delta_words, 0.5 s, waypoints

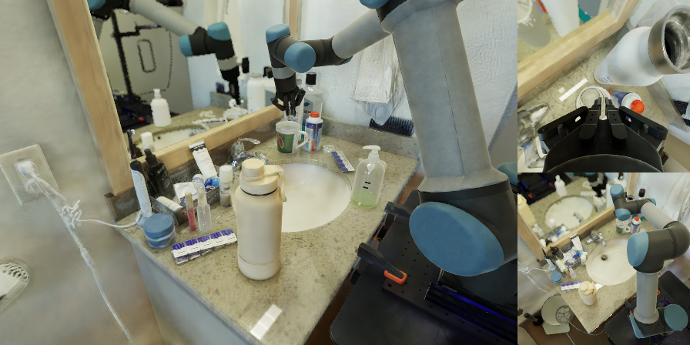R 118 347 1013, 21 95 23, 94 -26 20, 7. Camera 499, 0 51 86, 100 0 0

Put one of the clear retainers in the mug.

R down 47 near 1 tipaway 0 close 7
